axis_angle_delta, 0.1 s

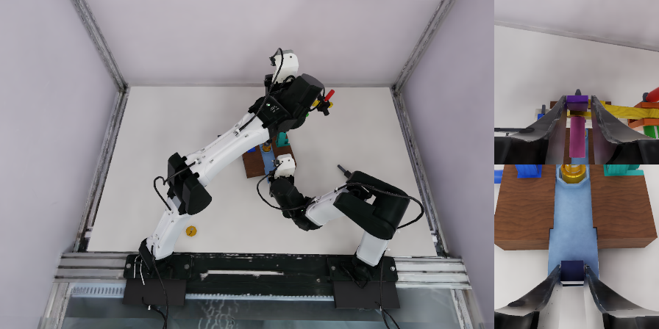R 296 -53 52, 92 20 -34, 21 -98 0, 20. L 430 -30 329, 94 23 -27, 23 -97 -2, 20. Camera -185 27 990, 49 1 -87, 1 -100 -1

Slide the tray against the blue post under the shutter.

right position: 1.1 0.3 0.6; rotation: 0.67 -0.68 -0.28 1.4; gripper: 0.0
left position: 0.0 0.0 0.0; gripper: 0.0
